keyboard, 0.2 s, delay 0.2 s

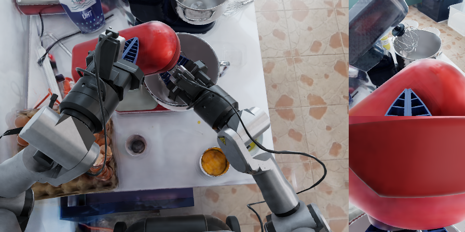R -30 746 324, -66 19 72, 66 -30 69, 32. L -92 609 303, 37 37 85, 92 0 -39, 0. Camera 1005, 0 98 22, 100 0 0

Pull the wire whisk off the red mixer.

R> d16 f5 w7 k5 e4 j4 x32
